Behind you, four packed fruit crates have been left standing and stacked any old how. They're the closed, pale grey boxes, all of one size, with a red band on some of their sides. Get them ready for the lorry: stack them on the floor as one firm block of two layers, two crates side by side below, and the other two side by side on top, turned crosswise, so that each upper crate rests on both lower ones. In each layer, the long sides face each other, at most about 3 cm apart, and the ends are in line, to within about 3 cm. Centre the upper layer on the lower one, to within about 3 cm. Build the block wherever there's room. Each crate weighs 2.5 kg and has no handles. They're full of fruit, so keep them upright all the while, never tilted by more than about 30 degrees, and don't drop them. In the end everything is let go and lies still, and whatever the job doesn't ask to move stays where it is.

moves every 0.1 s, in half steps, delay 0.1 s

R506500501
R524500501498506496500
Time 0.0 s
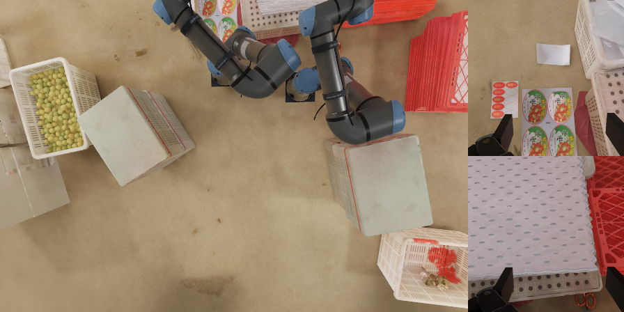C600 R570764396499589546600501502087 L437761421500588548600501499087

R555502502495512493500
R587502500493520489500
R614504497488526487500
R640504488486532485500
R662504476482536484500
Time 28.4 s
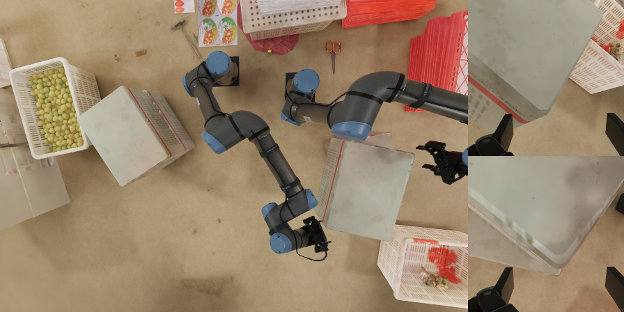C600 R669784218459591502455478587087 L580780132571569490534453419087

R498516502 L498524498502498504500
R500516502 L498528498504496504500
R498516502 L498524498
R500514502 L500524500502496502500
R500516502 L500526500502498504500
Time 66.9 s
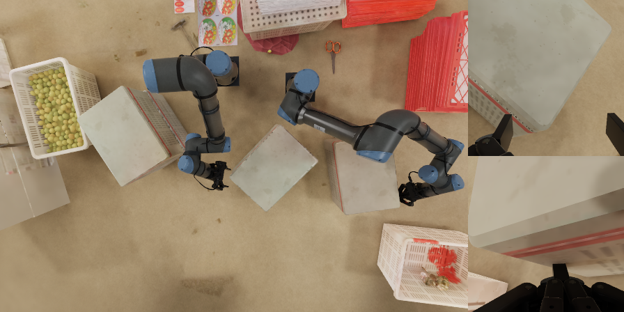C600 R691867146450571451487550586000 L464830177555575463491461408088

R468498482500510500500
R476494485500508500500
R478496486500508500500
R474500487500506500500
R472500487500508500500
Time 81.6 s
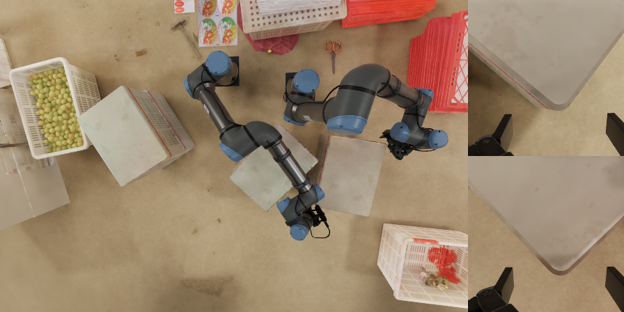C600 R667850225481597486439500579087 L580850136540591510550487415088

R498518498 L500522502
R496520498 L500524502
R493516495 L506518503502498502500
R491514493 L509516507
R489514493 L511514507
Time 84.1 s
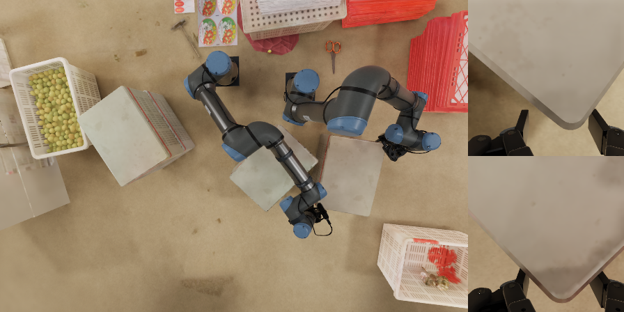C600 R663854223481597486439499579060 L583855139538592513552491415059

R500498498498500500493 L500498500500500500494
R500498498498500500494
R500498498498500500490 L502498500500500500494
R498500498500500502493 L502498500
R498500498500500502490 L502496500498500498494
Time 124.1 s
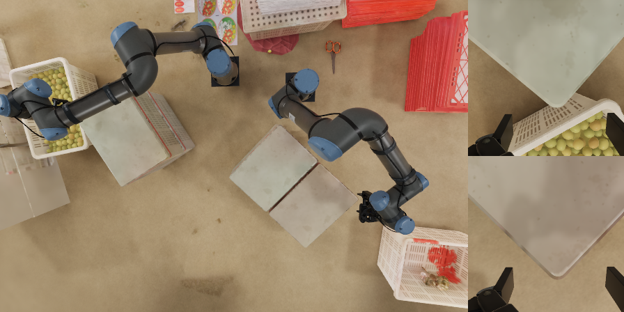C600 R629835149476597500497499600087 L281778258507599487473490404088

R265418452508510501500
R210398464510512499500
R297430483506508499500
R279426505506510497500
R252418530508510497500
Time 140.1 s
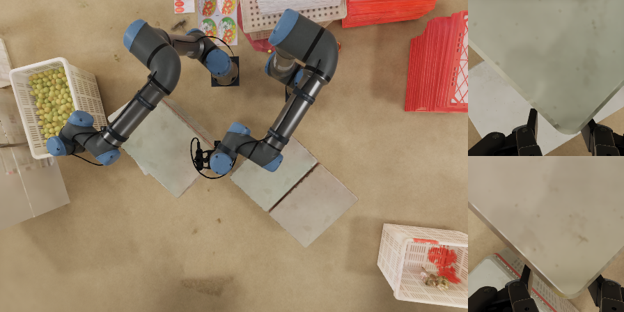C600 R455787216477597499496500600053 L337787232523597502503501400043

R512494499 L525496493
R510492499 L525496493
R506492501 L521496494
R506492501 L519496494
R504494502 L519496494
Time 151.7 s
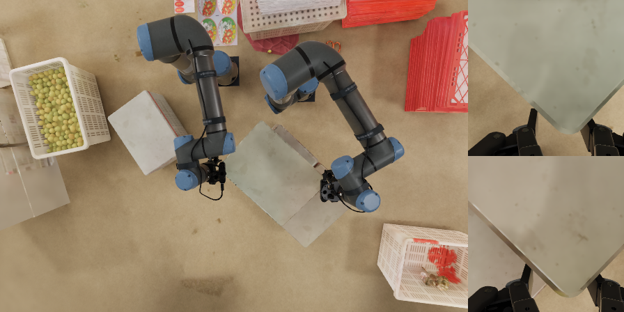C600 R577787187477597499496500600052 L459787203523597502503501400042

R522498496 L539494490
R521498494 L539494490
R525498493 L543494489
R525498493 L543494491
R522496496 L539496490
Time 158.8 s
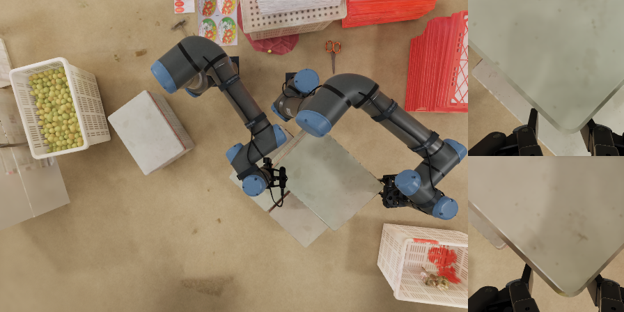C600 R635789183476597499496500600052 L517789200523597502503501400041

R494506497 L511502505
R494506499 L510500503
R492506499 L510500501
R492506499 L508502501
R492506499 L508502501
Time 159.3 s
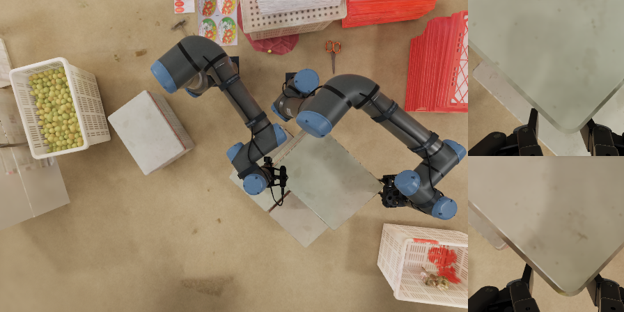C600 R635791183476597499498500600051 L517791200523597502502502400041

R492504499 L508500501
R492506499 L510498501
R492504499 L510498501
R492504499 L510500501
R492504499 L508500501
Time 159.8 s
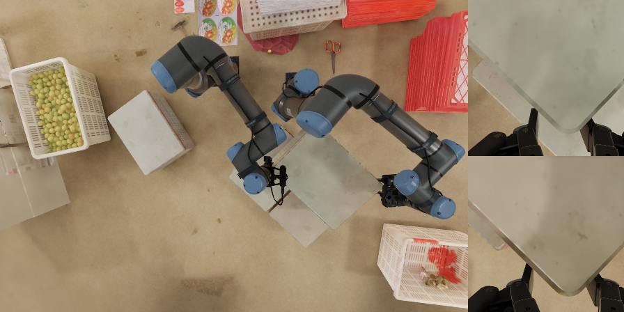C600 R635792183476597499498500600051 L517792200523597502502502400041

R492504499 L508500501
R492504499 L508500501
R492504499 L510500499
R492506499 L508500499
R492506499 L508500499
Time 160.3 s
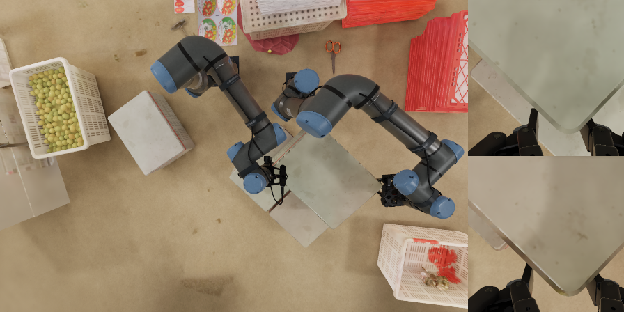C600 R635793183476597499498500600051 L517793200523597502502502400041

R492504499 L508500501
R492502499 L508498499
R492500499 L508496499
R492500499 L508494499
R492500499 L508494499
R492500499 L508494499
R492498499 L508494499
R492498499 L508494499
R492498499 L508494499
R492500499 L508496499
R492502499 L508498499
R492504499 L508500499
R492504499 L508500499
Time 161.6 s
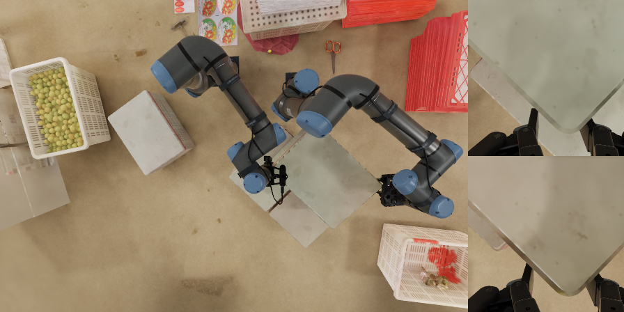C600 R635794183476597499498500600051 L517794201523597502502502400041

R492502499 L508500499
R492500499 L508498499
R490500499 L508498501
R490500499 L508498501
R490500499 L508498501
R490500499 L508498499
R490500499 L508498499
R490498499500500502536 L508498499498500498540
R490498499500500502536 L508498501498500498540
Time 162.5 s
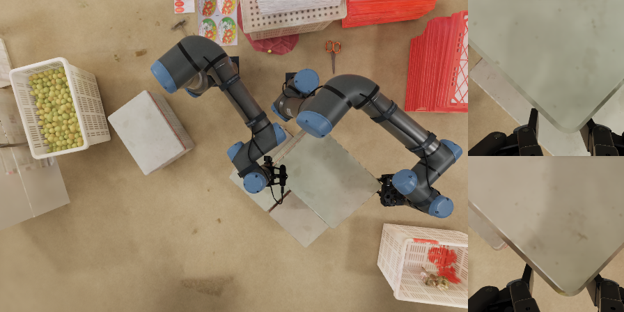C600 R635794183476597499498500600051 L518794200523597502502501400041

R490496499500500502536 L508496499500500498540
R498496500500502500525 L500498502502500500539
R500486500500500500512 L500488500500500500525
R500478500 L500482500500500500512
R500464500 L500466500
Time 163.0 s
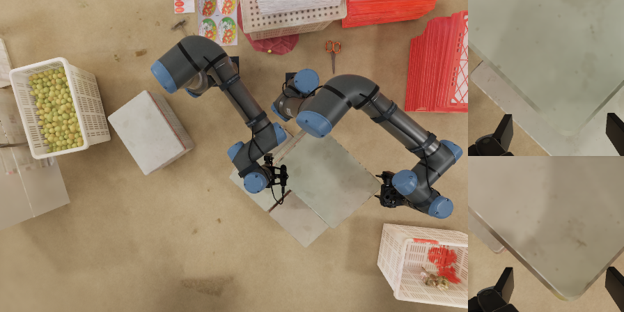C600 R634793183475597500498500600087 L519792201524597501502501400088

R500458500 L500458500
R500450500 L500450500
R500448500 L500446500
R500446500 L500442500
R500442500 L500440500
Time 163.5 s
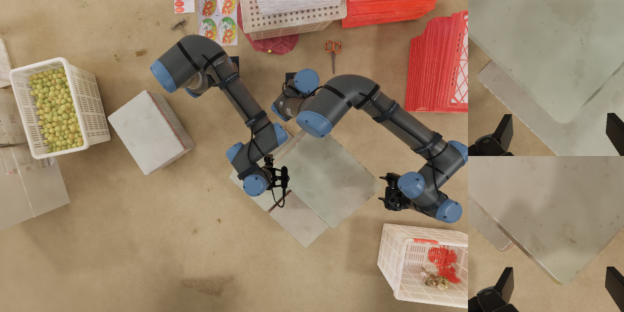C600 R634782183475597499498500600087 L519782201524597502502501400088

R500462500 L500460500
R500484500 L500482500
hold
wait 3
L484502498
L439508497504506502500
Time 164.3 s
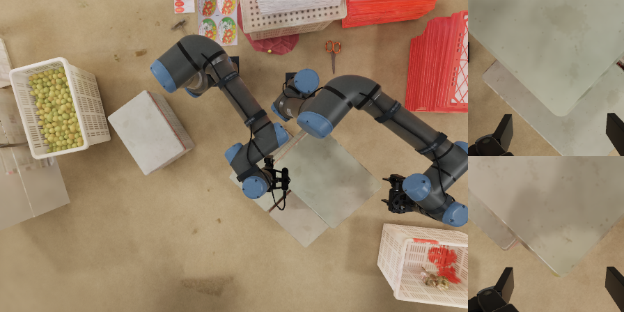C600 R634777183475597499498500600087 L518777200524597502502501400088

L377516496508512501500
L317524505512518501500
L277530519516522500500
L255532544520526498500
L252534570522528496500
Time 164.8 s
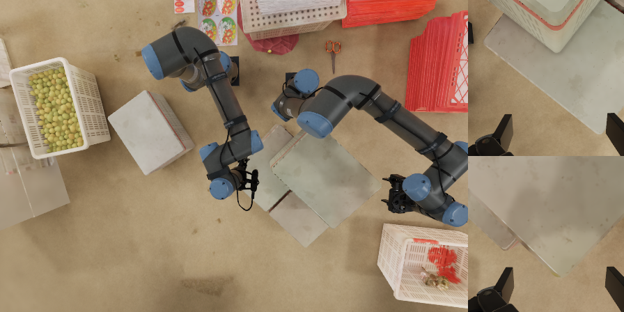C600 R634777183475597499498500600087 L479783203524597508488511401088

L265532593519528492500
L291530610517528488500
L326526614515528486500
L363520608513524487500
L403516589509518489500
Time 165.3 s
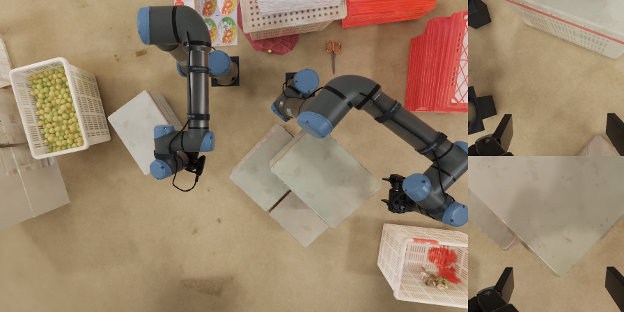C600 R634777183475597499498500600087 L434789226535593515469526409088

L442510559505512493500
L475504527502506498500
L493500507
hold
hold
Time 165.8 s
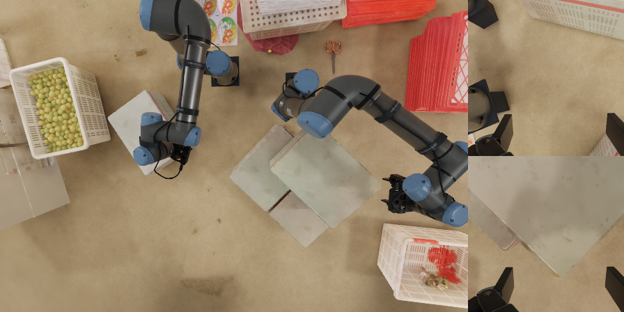C600 R634777183475597499498500600087 L426790233538591515465529411088

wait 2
L492502499
L467506494500506500500
L430512490502512498500
L388520487504520496500
L352530493506524495500
L322540506505528493500
L294550527505532493500
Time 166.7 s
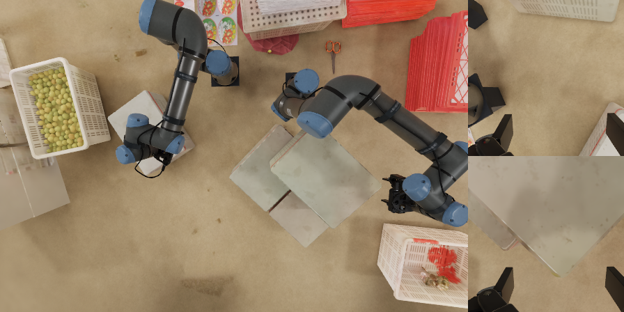C600 R634777183475597499498500600087 L401796232542590511453532418088

L275562554505534491500
L262572585505536489500
L264580617503536488500
L271586649501538488500
L292592671499538488500
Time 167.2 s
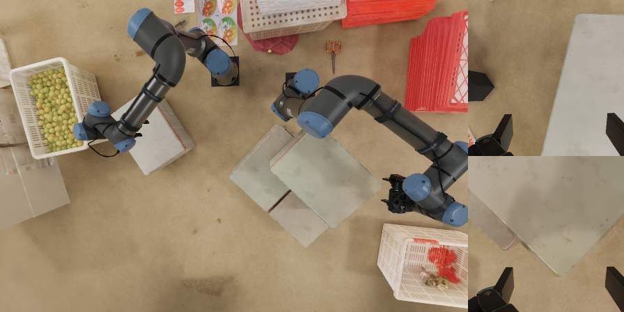C600 R634777183475597499498500600087 L349811253552586500436539434088

L318594686499536488500
L348590690497532488500
L380582683497528490500
L412572661495524493500
L440556624497518494500
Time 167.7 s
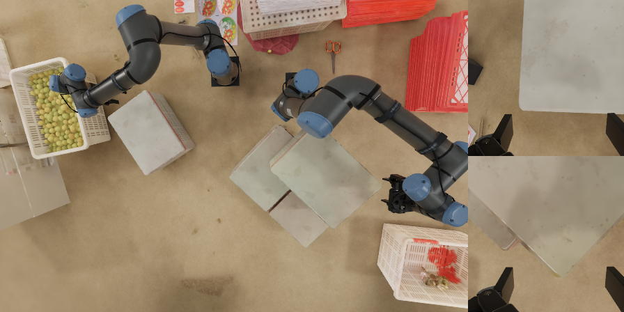C600 R634777183475597499498500600087 L316831293557581485425543451088

L467536578498510496500
L484516534
L495506509
hold
hold
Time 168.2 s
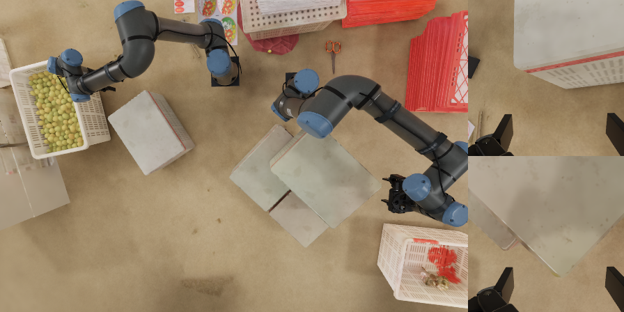C600 R634777183475597499498500600087 L312835303557580482423544454088

hold
L511542505498502496500
L544632517492504485500
L584708531487506477500
L590692530487504477500
L554602516493502489500
L517528504
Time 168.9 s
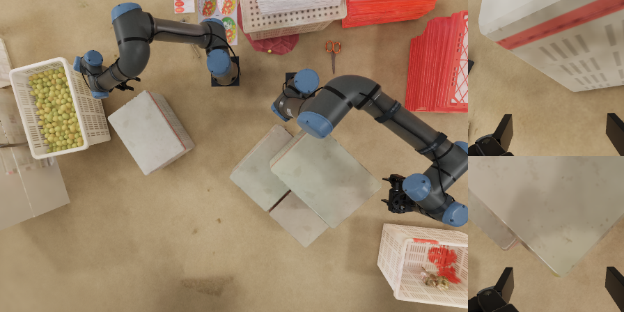C600 R634777183475597499498500600087 L325866308566571475428550452088

hold
hold
hold
L509500491500500500460
L516500480500500500460
L521500469500500500460
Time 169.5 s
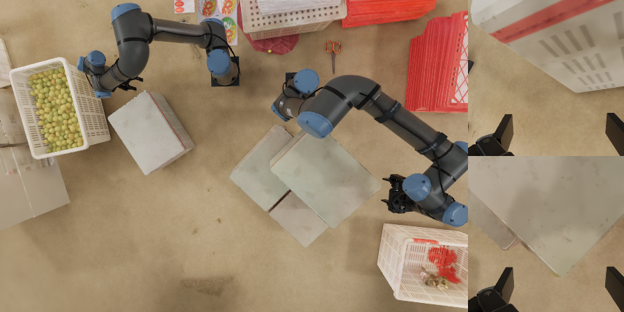C600 R634777183475597499498500600087 L327867307566571475428550452070

L518500468500500500460
L519500470500500500460
L519498470500500500460
L515498474500500500467
L507498473500498500483
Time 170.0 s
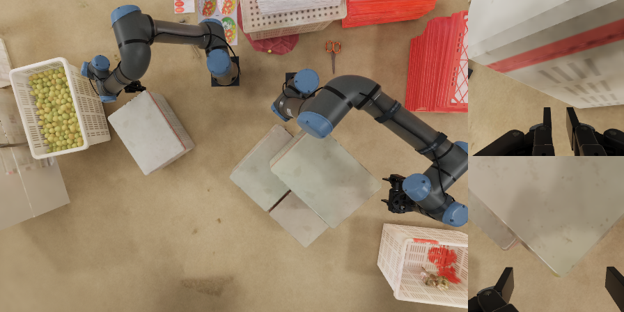C600 R634777183475597499498500600087 L331867300566571475428550452008

L499498474500494500493
L501498478
L507500487500500502500
L514502496
L516500496500506502500
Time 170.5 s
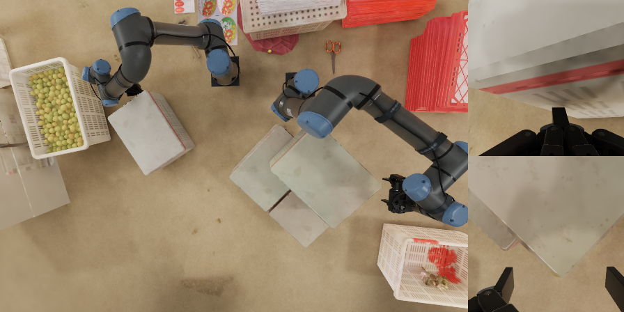C600 R634777183475597499498500600087 L332867297566571476428550452000

L515500494
L515500494500504500500
L515500494500504500500
L519502494
L523500491500506500500
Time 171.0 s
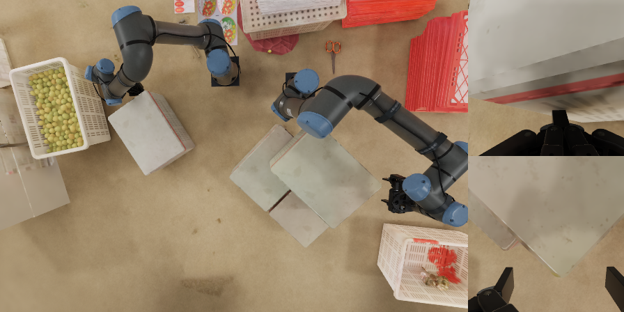C600 R634777183475597499498500600087 L336868296565571474427550454000

L523498491500506500500
L523498491500508500500
L533500488500510500500
L523498487498508500500
L525498489500506500500
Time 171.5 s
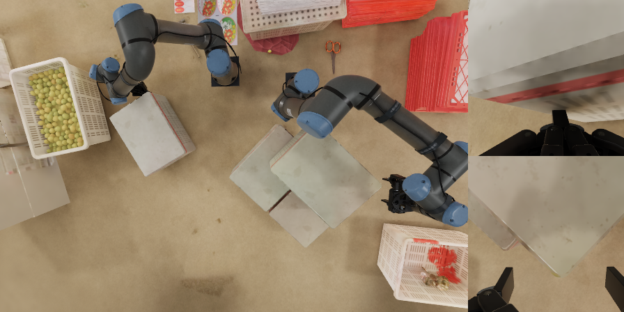C600 R634777183475597499498500600087 L341868295564571470424550458000

L525498489500506500500
L523498489500506500500
L523498489498508500500
L523496487500506500500
L523498487500506500500
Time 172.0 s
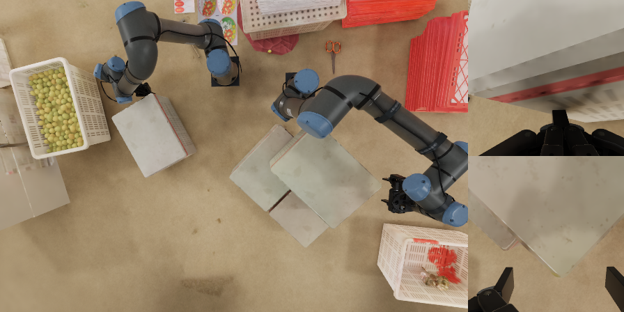C600 R634777183475597499498500600087 L346868293562571467422550462000

L523498487500506500500
L523498489498508500500
L523498489500508500500
L523498487500506500500
L523498487500506500500
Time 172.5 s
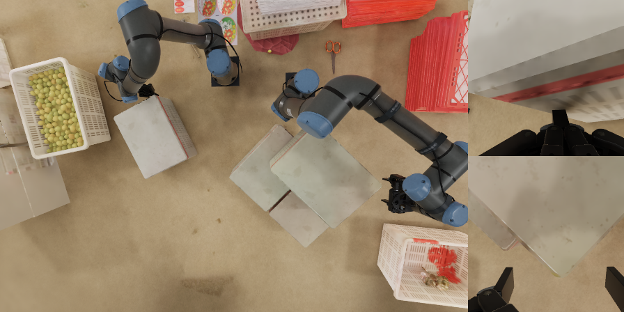C600 R634777183475597499498500600087 L351868291560571464420550467000

L523498487498506500500
L523498487500508500500
L521498488500506500500
L521498486500506500500
L517498488
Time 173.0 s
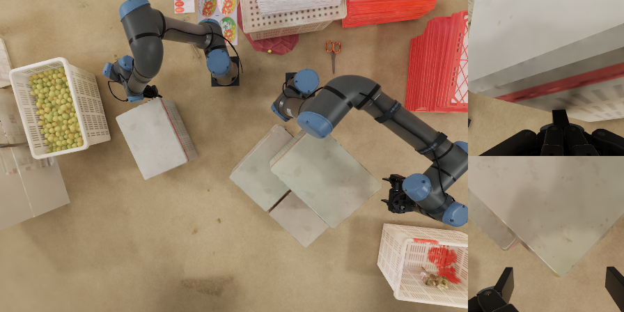C600 R634777183475597499498500600087 L356868289558571461419550470000

L515498488500504500500
L505486506
L494472521
L486458540498500500540
L481454544498500500540
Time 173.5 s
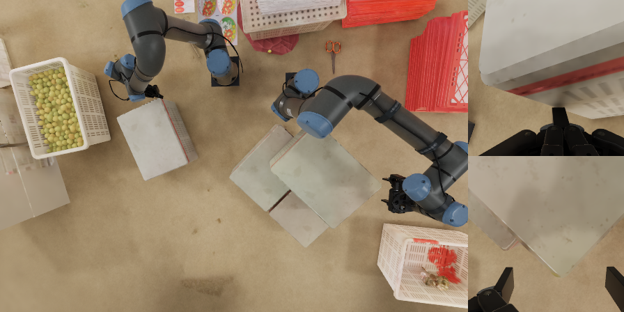C600 R634777183475597499498500600087 L357864291558571460419551472001

L487468530500500500540
L493486513500500502540
L500500500500500502540
L500500498500500502540
L500500500500500500534
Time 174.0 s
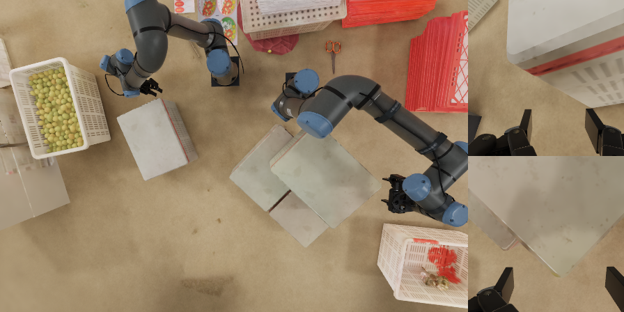C600 R634777183475597499498500600087 L356861295558571459418550472067

L500500500500500500521
L500500502500500500508
hold
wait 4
R481496488500502500500
R427490460
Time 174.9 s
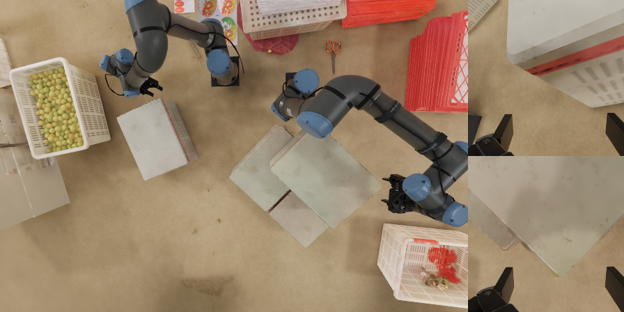C600 R634777182475597500498500600087 L356861295558571459418550472088

R349480427500506498500
R272470405500508498500
R218464409500512500500
R305474446500506502500
R295474467500506502500
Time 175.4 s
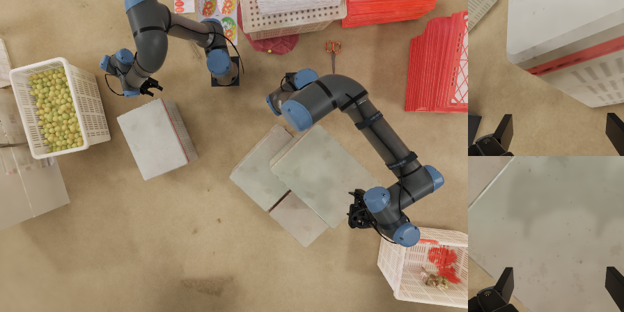C600 R587771165476597501504500600087 L356861295558571459418550472088

R279474485502506502500
R299478487500508502500
R329480503500506502500
R354484512500506502500
R349482517502506502500
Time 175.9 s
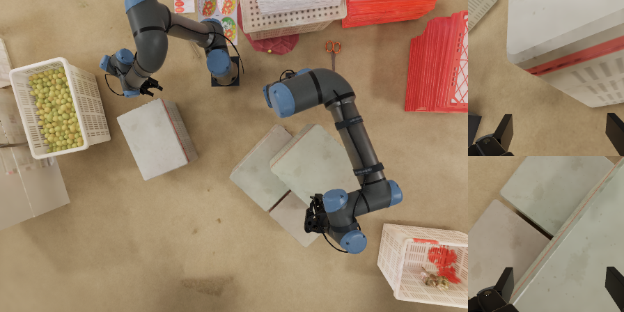C600 R547767164474597503509499600087 L356860295558571459418550472088

R433492510
R482498504
hold
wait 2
R487506493
R455524479500504498500
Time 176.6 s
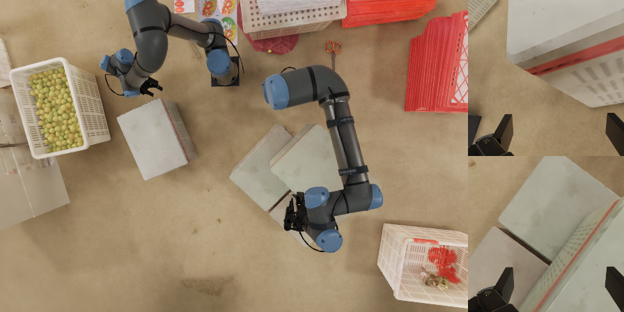C600 R539766165474597504510499599087 L356860295558571459418550472088

R405552458500508498500
R351586444500512498500
R298612442500514498500
R250634458500516498500
R210652484500518498500
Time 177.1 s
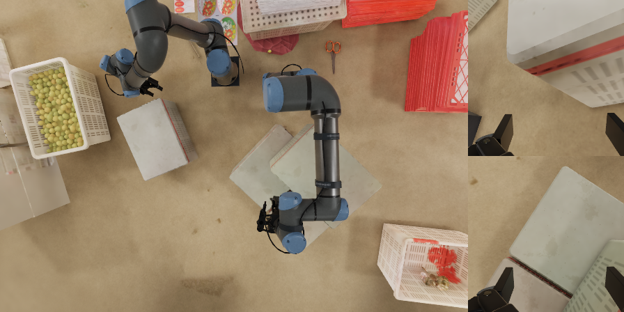C600 R504784155476597505519499598087 L356860295558571459418550472088

R305604502500512498500
R292612528500512498500
R267626557500514498500
R289614554500512500500
R303610577500512500500
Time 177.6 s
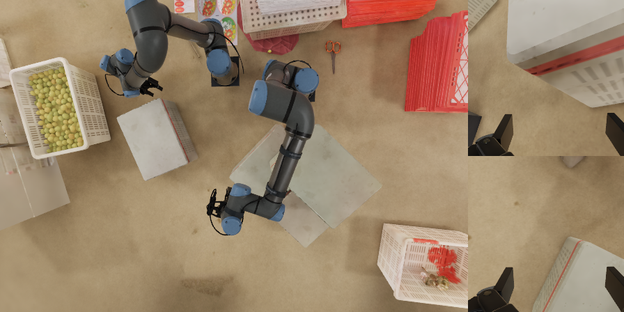C600 R449812162478597507530500595087 L356860295558571459418550472088

R300616603500512500500
R318604597500512500500
R350594601500510500500
R367586602500508502500
R347600628500510500500
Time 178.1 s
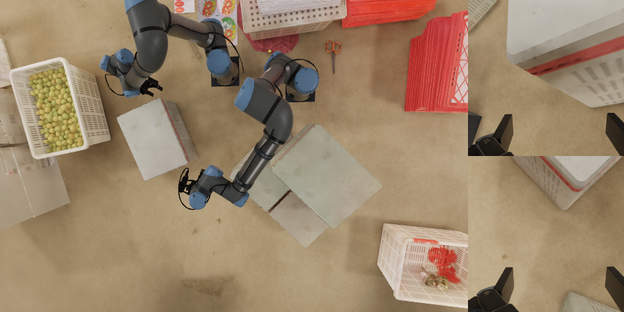C600 R413832184478597508537501593087 L356860295558571459418550472088

R409566585
R462532540
R491514509
R500506500
R500506500
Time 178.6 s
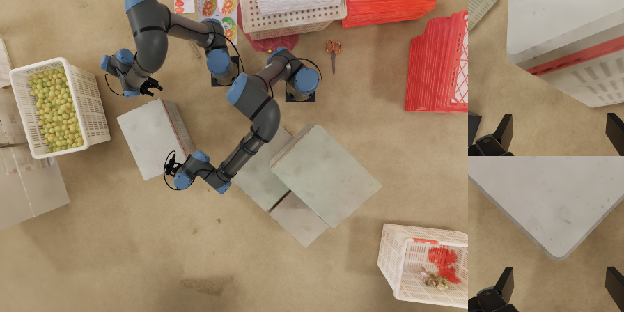C600 R401840194478597509539501592087 L356860295558571459418550472088

hold
hold
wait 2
L486492502500496504500
L451466510501488512500
L404424519503476524500
